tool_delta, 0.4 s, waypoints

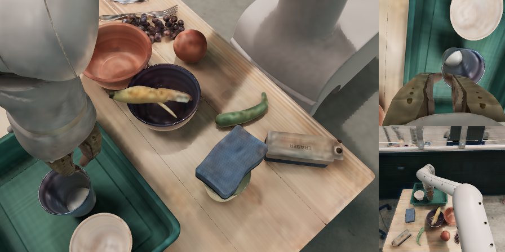R -172 476 182, -7 99 -9, -62 -12 -77, 26. Camera 597, 0 89 46, 100 0 0

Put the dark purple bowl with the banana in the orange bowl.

R494461442500501500501
